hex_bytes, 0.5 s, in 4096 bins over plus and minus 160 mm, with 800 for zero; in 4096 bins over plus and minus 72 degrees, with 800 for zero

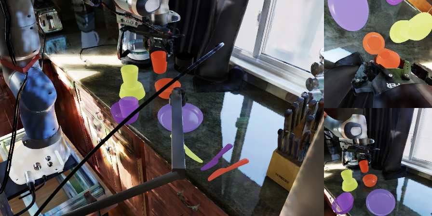R -12 592 1147, 2 100 1, -93 1 38, 77. Camera 746, 0 60 80, 100 0 0

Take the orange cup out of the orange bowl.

697A6490F7FF7FF69F942
